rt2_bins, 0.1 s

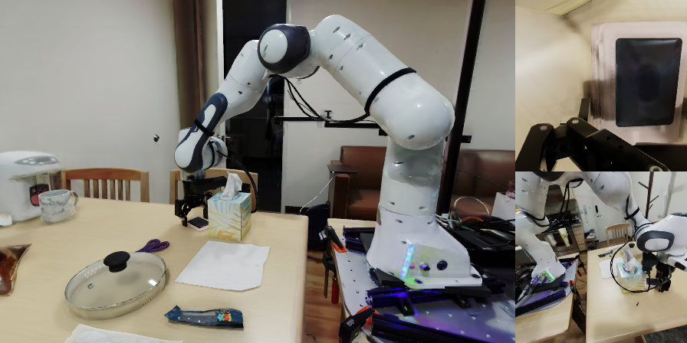R 610 -245 3, 0 0 -100, 52 86 0, 88. Camera 233 599 408, 17 -96 -23, -99 -17 1

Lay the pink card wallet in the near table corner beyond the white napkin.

0 129 128 127 128 128 128 115
